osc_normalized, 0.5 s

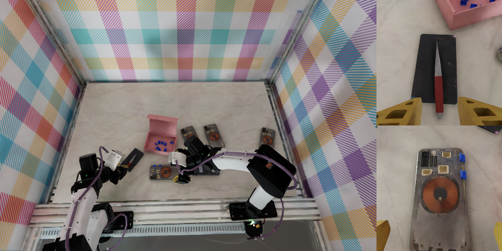R 198 17 57, 3 70 -71, 100 -5 0, 92. L 223 260 67, 58 -40 -71, -56 -83 1, 31. Camera -123 7 965, 51 -6 -86, -8 -100 2

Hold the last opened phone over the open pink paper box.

[-0.009, 0.043, -0.132, -0.003, 0.001, -0.001, -1.00, 0.000, 0.000, 0.000, 0.000, 0.000, 0.000, 0.31]
